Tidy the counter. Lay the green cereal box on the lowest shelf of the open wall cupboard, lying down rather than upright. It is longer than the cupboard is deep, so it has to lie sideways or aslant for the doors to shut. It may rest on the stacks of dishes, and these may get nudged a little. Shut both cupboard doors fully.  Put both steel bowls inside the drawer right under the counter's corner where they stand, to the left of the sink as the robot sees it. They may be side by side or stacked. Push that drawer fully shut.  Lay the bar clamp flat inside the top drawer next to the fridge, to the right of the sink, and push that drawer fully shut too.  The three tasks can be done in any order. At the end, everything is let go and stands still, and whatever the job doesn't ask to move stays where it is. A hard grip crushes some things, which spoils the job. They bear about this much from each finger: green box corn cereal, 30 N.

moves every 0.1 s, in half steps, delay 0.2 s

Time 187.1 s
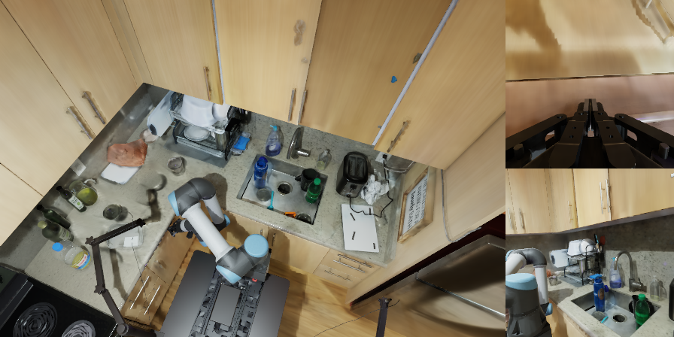C557 R363954424424564511476488404001

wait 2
R524500491
R547500483
R571484474500502493499
R589468470500504488499
R586420476499508469540
R578376485501512454540
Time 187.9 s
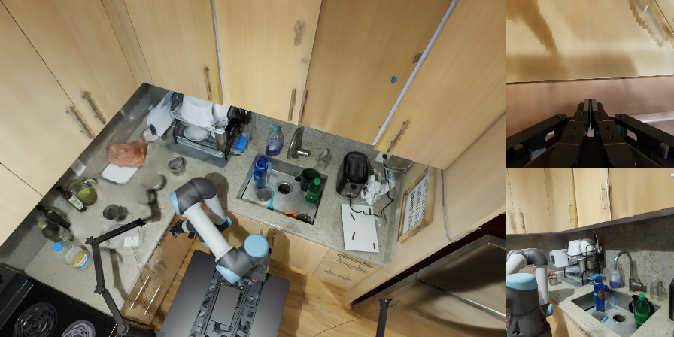C557 R367953422424564511476488404001

R567344492501516443540
R558326496500516436540
R549344496501514443540
R542370494500512452540
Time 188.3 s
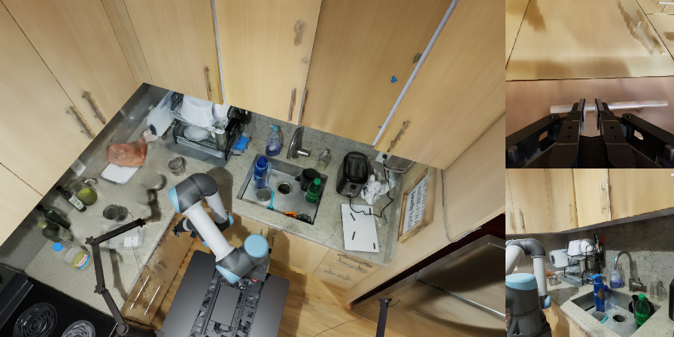C557 R375941420435575514470492405021

R534410494500508468540
R524446495500506479540
R515470497500504488535
R510486499500502493521
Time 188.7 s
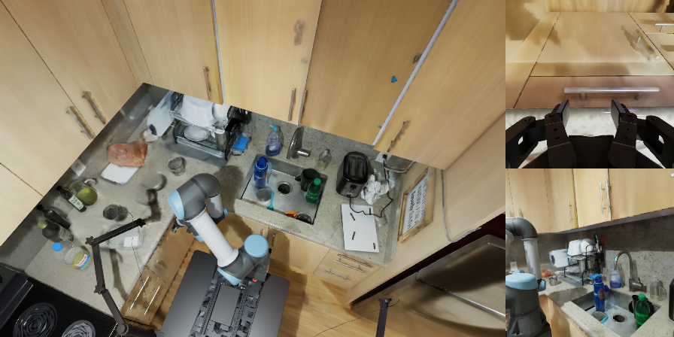C557 R379925420452586517465499406057

R507494500500502496507
R505498499
R505500499
R503500499
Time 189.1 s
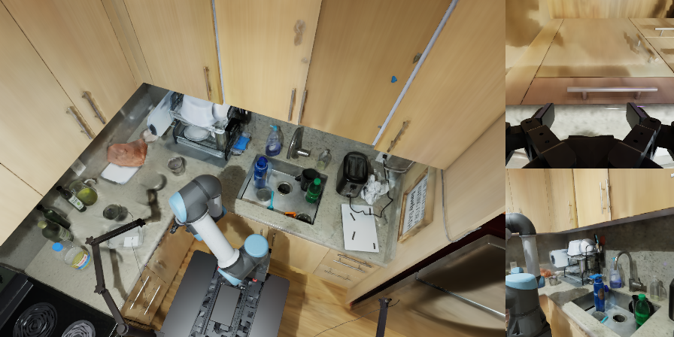C557 R381922420456588517464500407085

hold
hold
hold
hold
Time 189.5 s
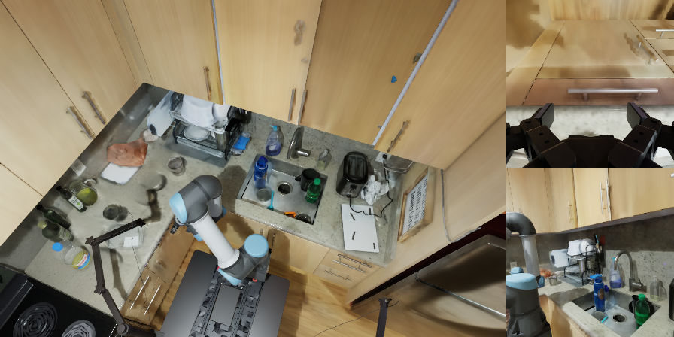C557 R381922420457588517463500407085

hold
hold
hold
hold
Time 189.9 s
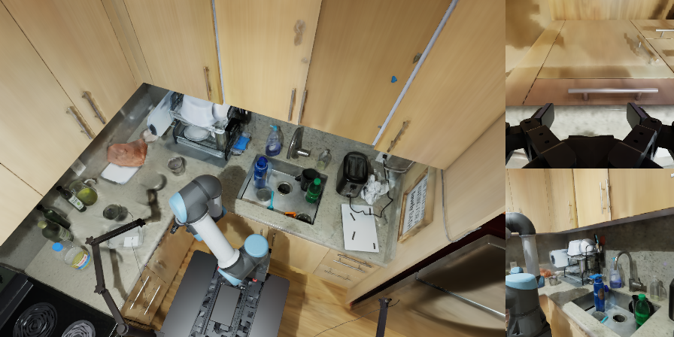C557 R381922420457588517463500407085

hold
hold
hold
hold
